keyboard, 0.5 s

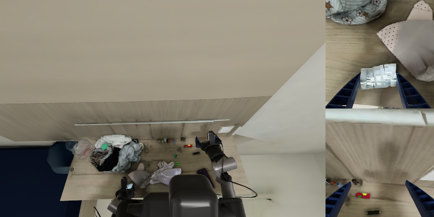R 268 1108 399, -13 59 80, 99 1 15, 102. L -273 1326 99, -6 88 46, 99 0 12, 62. Camera 1360, -2 87 49, 100 2 0

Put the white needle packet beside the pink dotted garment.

L> a1 f16 s1 x5
